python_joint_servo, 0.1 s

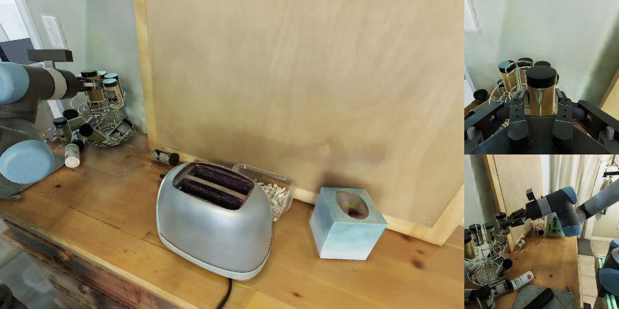R joints -199 -101 142 -195 -51 -21, 501 131 254, 87 36 -34, 41 -91 6, 40. Camera 35 -561 526, 75 34 -57, 44 -90 5
arm.servo_j([-3.481, -1.762, 2.485, -3.412, -0.885, -0.361])
arm.gripper.move(0.040)

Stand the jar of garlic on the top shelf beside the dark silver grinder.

arm.servo_j([-3.456, -1.532, 2.487, -3.860, -0.846, -0.223])
arm.gripper.move(0.000)
